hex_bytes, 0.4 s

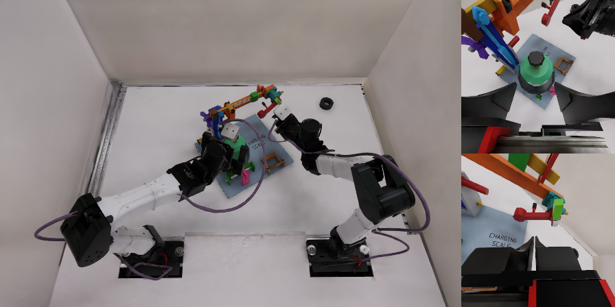R 167 799 607, -50 18 85, 72 -45 52, 2. L -13 775 452, 38 44 81, 91 -2 -42, 91. Camera 950, -1 87 50, 100 1 0

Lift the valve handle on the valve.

800800800800800800FC37DB7BD648714A8885905A
